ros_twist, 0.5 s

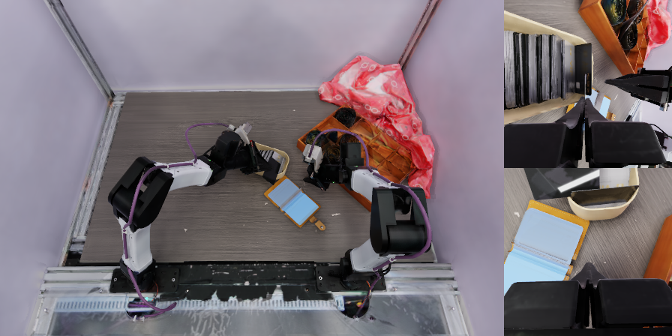R 314 -200 44, 36 73 -58, 90 -42 3, 0. L 350 -71 77, 42 -77 -48, -23 -60 76, 1. Camera -158 -29 966, 49 1 -87, -1 -100 -2

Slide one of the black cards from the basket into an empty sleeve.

right_twist: {linear: {x: 0.001, y: -0.001, z: -0.003}, angular: {x: -0.01, y: -0.01, z: -0.01}}
right_gripper: {position: 0.000}
left_twist: {linear: {x: -0.009, y: -0.017, z: -0.023}, angular: {x: -0.05, y: 0.03, z: 0.02}}
left_gripper: {position: 0.000}
